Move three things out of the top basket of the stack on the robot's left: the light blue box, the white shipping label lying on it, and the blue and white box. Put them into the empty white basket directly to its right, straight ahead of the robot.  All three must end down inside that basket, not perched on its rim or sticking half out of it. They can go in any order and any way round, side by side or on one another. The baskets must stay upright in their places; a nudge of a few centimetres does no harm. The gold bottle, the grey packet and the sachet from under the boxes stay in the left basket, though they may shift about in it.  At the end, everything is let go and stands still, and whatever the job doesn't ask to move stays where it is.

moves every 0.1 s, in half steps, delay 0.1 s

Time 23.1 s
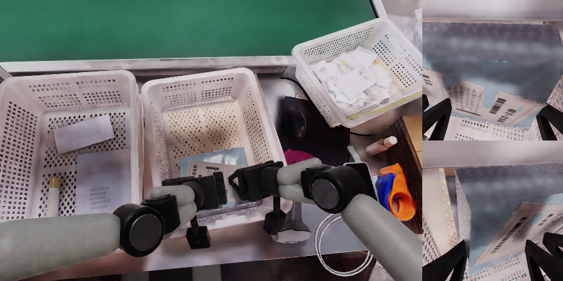C570 R528650281455586524413464467058e579564206 L505651276521589539405528489084e429552230

R480516496499498506500 L509510507
R484512495499498508500 L508506505
R484510495499498508500 L505506506
R496506496500498504500 L494506503504500500500e504496500
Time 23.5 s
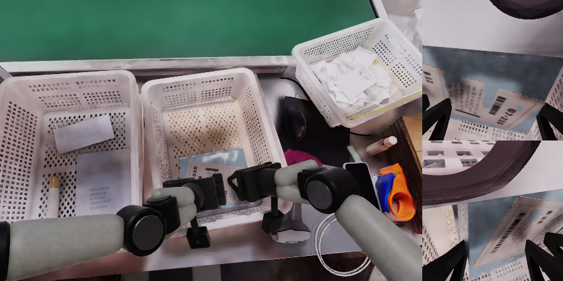C570 R528653282455586524413464467058e579567207 L505653276522589540405528489084e429554231

R506504499500500502500 L482508502e500494498
R514504501500502498500 L476506502502498504500
R522506504501502494500e504506494 L470506501499496506500
R520506504501502494500e504508494 L472506502499496506500
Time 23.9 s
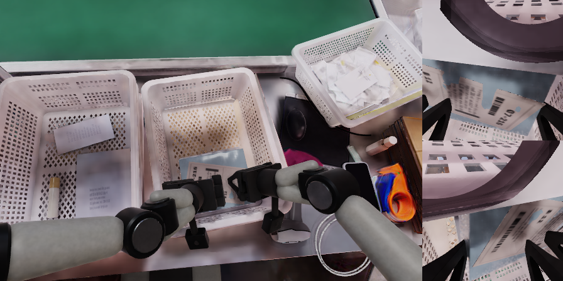C570 R529652282454586524413463467058e579567206 L505653276523589540405529490084e430553231

R518506502501502494500 L473506506501498506500
R514506499 L475506510501498506500
R516506499 L475506510501496506500
R518506500 L475506510501496506500
